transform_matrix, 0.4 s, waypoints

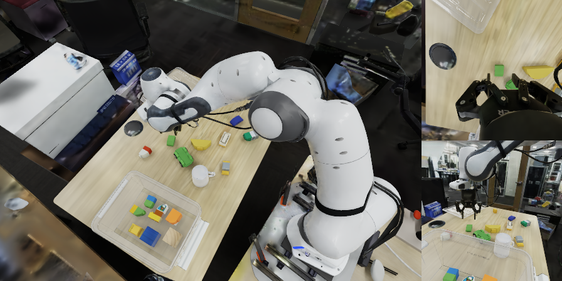R 687 -10 79, -1 0 -100, -88 -48 0, 63. Camera 203 311 939, 31 -40 -86, -79 -61 0
matrix: 0.475 -0.880 -0.006 0.687 -0.880 -0.475 0.001 -0.010 -0.004 0.005 -1.000 0.079; gripper: 0.063

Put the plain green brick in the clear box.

matrix: 0.472 -0.882 -0.006 0.690 -0.882 -0.472 0.003 -0.008 -0.005 0.004 -1.000 0.016; gripper: 0.064
